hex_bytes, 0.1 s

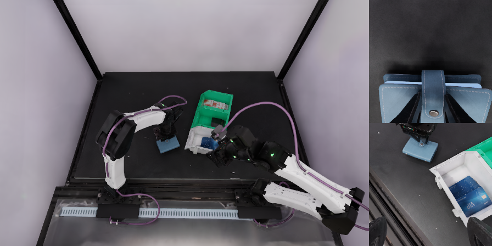R 107 741 322, -56 73 39, 68 13 72, 72. L -110 929 465, -6 100 3, 91 5 41, 19. Camera 965, -1 86 51, 100 2 0

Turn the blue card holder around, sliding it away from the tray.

7C479085681578978B3EE7F17EE8007F08068BCEF1
